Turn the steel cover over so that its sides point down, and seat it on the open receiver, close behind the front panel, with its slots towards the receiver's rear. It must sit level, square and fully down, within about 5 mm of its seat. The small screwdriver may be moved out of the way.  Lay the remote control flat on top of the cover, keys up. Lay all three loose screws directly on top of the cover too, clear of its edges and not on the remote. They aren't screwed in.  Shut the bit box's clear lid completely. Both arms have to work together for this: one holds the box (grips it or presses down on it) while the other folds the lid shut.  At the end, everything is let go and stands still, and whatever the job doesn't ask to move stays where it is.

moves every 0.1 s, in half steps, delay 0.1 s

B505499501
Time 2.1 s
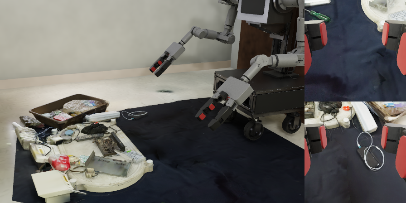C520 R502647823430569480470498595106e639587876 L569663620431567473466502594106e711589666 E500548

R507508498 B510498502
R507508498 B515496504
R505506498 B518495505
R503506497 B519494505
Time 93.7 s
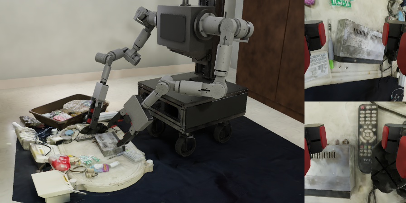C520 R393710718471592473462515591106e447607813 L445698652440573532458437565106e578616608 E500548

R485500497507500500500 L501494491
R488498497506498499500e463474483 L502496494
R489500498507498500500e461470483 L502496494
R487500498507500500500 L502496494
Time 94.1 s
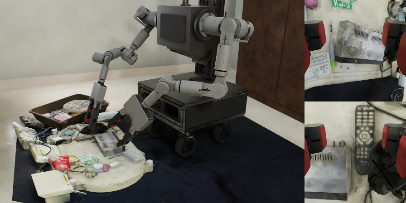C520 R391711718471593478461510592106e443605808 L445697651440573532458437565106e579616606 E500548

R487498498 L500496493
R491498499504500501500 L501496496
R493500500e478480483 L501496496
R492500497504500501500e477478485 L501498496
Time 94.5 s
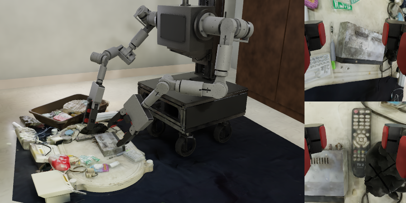C520 R390711717471594481461507592106e439602804 L445696650440573532458437565106e579615606 E500548

R494500498 L501498496
R491498499504500501500 L501498496
R494500498 L501498496
R494500498503500499500 L501496496
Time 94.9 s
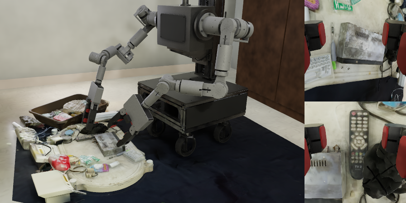C520 R387711717471594484461504592106e436599801 L445696649440573532458437565106e579615605 E500548

R493500500504500501500e484482485 L502496497
R494500498e484480485 L502498497
R492498497503500499500 L499498497
R491498499 L499498497
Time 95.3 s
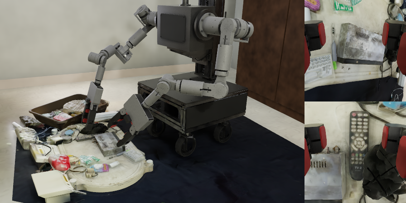C520 R386711717471595487461501592106e434597798 L445695648440573532458437565106e579615604 E500548

R493500500504500501500 L501496496
R494500501 L501498496
R497498498
hold
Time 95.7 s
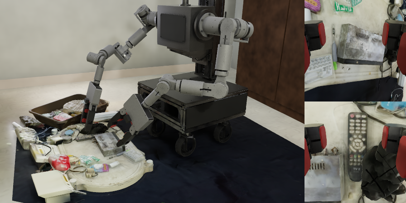C520 R385711717471595488461500592106e434596796 L445695647440573532458437565106e579615604 E500548

hold
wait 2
R498512499
R497524498
R498528496
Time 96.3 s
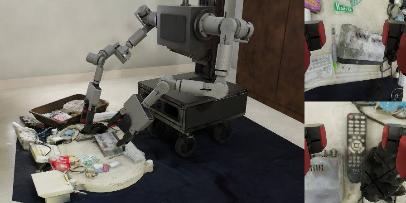C520 R384713717471595488461500592106e434596795 L445695647440573532458437565106e579615604 E500548

R498524499
R498524499
R498526496500502500500
R498526496e500496481
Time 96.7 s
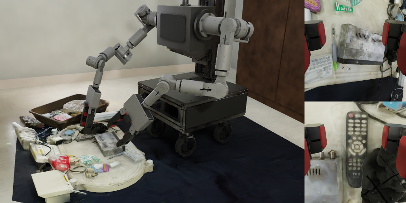C520 R384719717471595489462499592106e435597793 L445695647440573532458437565106e579615604 E500548

R498524496e500496486
R498512499
R498510499
R498516499
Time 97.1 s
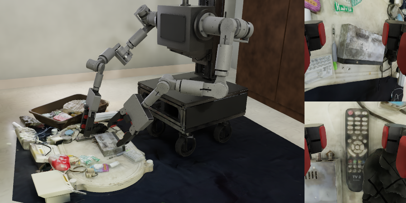C520 R383723716471595489462499593106e436597791 L445695647440573532458437565106e579615604 E500548

R498518499
R499516497
R499514497500502500500
R498512499
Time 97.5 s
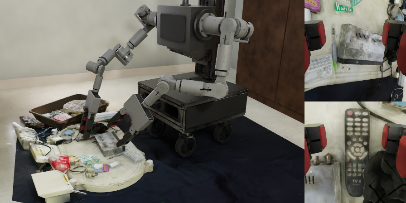C520 R383726716471595489463499593106e437598789 L445695647440573532458437565106e579615604 E500548

R499510497
R501510498
R501510498
R500508500
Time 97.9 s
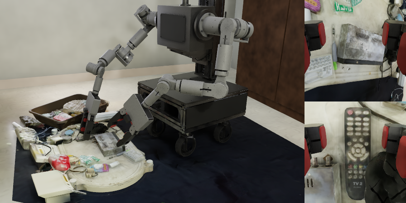C520 R382729716470595489463499593106e438598788 L445695647440573532458437565106e579615604 E500548

R500508500
R501508498
R503506499
R502504501
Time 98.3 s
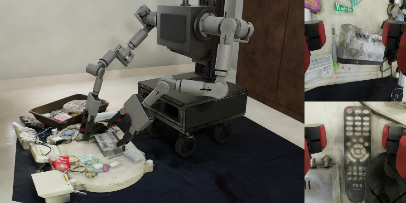C520 R382730716470595489463499593106e438599787 L445695647440573532458437565106e579615604 E500548

R500506500
R500506500
R500506500
R500506500
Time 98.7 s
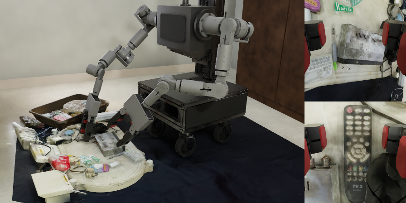C520 R382731716470595489463499593106e439599786 L445695647440573532458437565106e579615604 E500548

R502506501
R503506499
R500506500
R500506500
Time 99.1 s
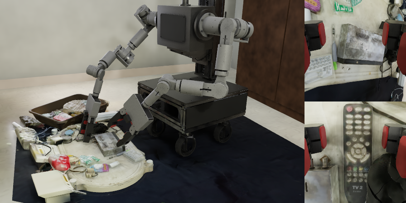C520 R382733716470595489463499593106e439599785 L445695647440573532458437565106e579615604 E500548

R500504500501500498495
R501500498501500498495
R503500499500500500489
R502500501500500500489
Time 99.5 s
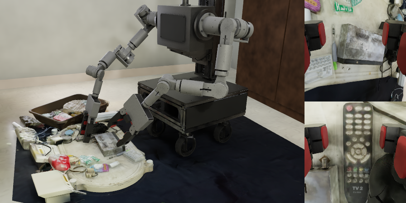C520 R383733716471595489463499593091e439599784 L445695647440573532458437565106e579615604 E500548

R500500500500500500489
R500500500500500500489
R500500500500500500489
R500500500500500500489
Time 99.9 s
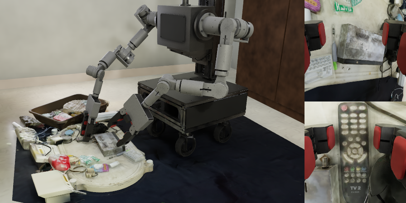C520 R383733716471595489463499593059e439599784 L445695647440573532458437565106e579615604 E500548

R500498500500500500489
R500498500500500500489
R500500500500500500489
R501500498500500500489
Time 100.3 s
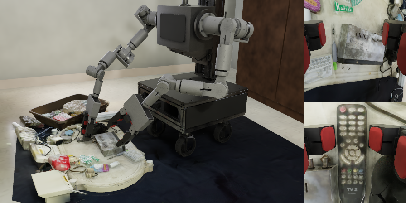C520 R383733715471595489463499593041e439599784 L445695647440573532458437565106e579615604 E500548

R500500500500500500489
R500500500500500500489
R500500500500500500491
R500500500500500500495
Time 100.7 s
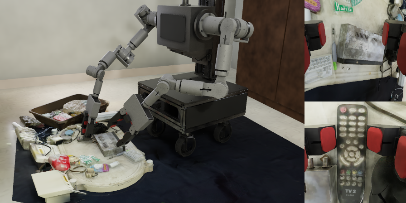C520 R383733716471595489463499593028e439599785 L445695647440573532458437565106e579615604 E500548

R500500500500500500495
R500500500500500500495
R500498500500500500505
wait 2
R500488500
R500476500
R499472502
R498480503
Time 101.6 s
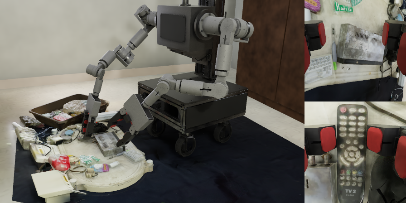C520 R384730716472595490463499593028e438598786 L445695647440573532458437565106e579615604 E500548

R499478502
R500472500
R497472501
R498480503
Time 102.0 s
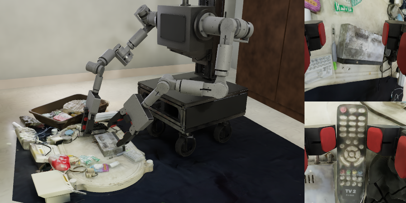C520 R383725716472595490463499593028e436597789 L445695647440573532458437565106e579615604 E500548

R499478502
R499474502
R499472502
R499480502
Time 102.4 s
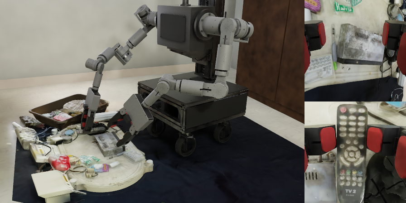C520 R383720716472595490463499593028e435596791 L445695647440573532458437565106e579615604 E500548

R499490502
hold
hold
hold
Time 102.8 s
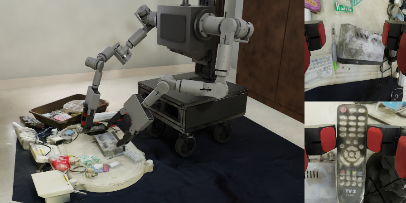C520 R383719717471595490463499593028e434596792 L445695647440573532458437565106e579615604 E500548

hold
R508496491500490500500
R515494484500482500500
R514496486500484500500
R514496486500484500500
R518494483500480500500
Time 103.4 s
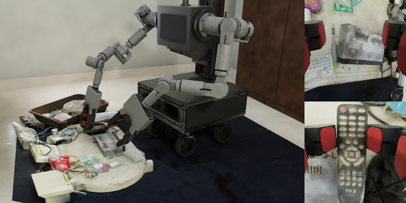C520 R385717713473595486452499587028e434596793 L445695647440573532458437565106e579615604 E500548

R516496487500484500500
R516498487500484500500
R518498483500478500500
R519498482500476500500
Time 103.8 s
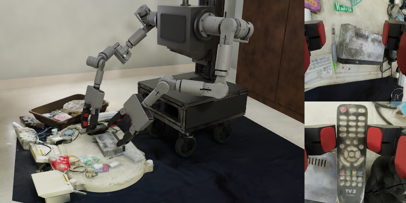C520 R389717710475595482439499579028e434596794 L445695647440573532458437565106e579615604 E500548

R519498482498478499500
R520500480498478499500
R519500482500478500500
R519500482500478500500
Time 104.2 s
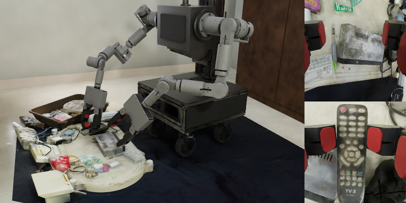C520 R394717706479595478427499568028e433595795 L445695647440573532458437565106e579615604 E500548

R520500480500478500500
R520498480500478500500
R519498482500478500500
R520500480500478500500
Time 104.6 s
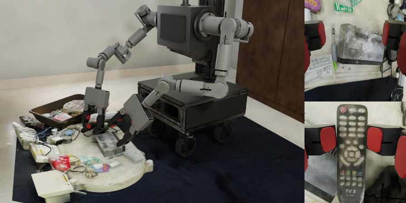C520 R398717702483595475416499555028e433595794 L445695647440573532458437565106e579615604 E500548

R520500480500478500500
R520500480500478500500
R520500480500478500500
R518498481500478500500
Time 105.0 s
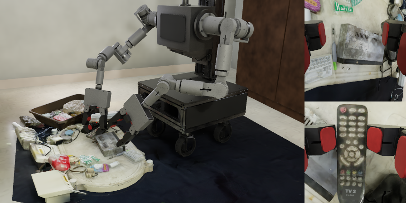C520 R402717698487595473408499540028e433595792 L445695647440573532458437565106e579615604 E500548

R518498481500478500500
R520500480500478500500
R520500480500478500500
R520500480498476499500
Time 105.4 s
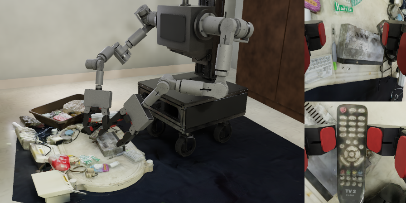C520 R406717694492595471403499524028e434595789 L445695647440573532458437565106e579615604 E500548

R520498480498476499500
R520498480500478500500
R520498480500478500500
R520500480500478500500
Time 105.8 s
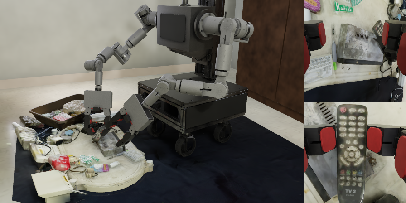C520 R410717690497595470400499506028e434594785 L445695647440573532458437565106e579615604 E500548

R520500480500478500500
R520498480501478498500
R520500480501478498500
R522498478500478500500
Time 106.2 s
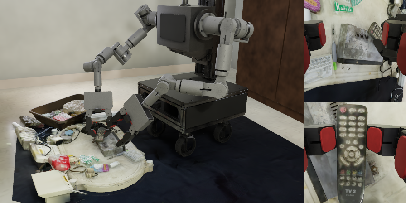C520 R414717686503595470401499489028e435593779 L445695647440573532458437565106e579615604 E500548

R520498480500478500500
R518498481500480500500
R518498483498482499500
R516500487498486499500
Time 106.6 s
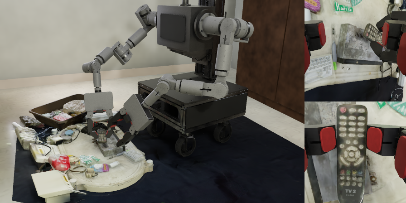C520 R418717682507595471403499474028e437591773 L445695647440573532458437565106e579615604 E500548

R512500489500488500500
R510500488500486500500
R510500488500486500500
R512500489500488500500
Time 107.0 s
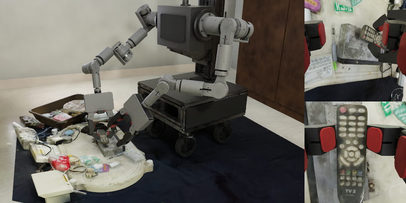C520 R420717680510595472406499465028e439590767 L445695647440573532458437565106e579615604 E500548

R511500491500488500500
R507500493500492500500
R503502495
R502506497
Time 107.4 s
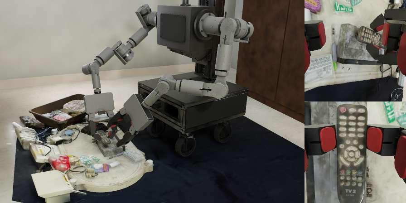C520 R422718679512595472408500460028e441588763 L445695647440573532458437565106e579615604 E500548

R502508497
R501504498
R500502500
R500506500
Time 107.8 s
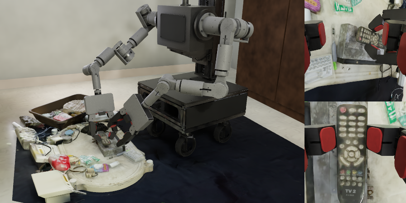C520 R422719678512595472408500460028e442588761 L445695647440573532458437565106e579615604 E500548

R501506498
R500506500
R500506500
hold
